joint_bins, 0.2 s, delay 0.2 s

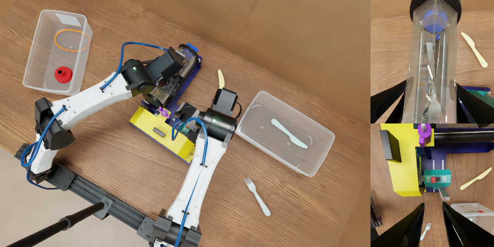R joints 9 113 113 -87 -10 -76, 381 -171 192, 1 17 -99, 99 -10 -1, 35. L joints -29 131 126 -56 -12 -22, 505 10 138, 45 -4 -89, -9 -100 0, 65. Camera 271 -180 959, 14 8 -99, 49 -87 0

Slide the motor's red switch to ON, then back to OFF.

128 128 128 128 128 128 95 128 128 124 132 128 128 66
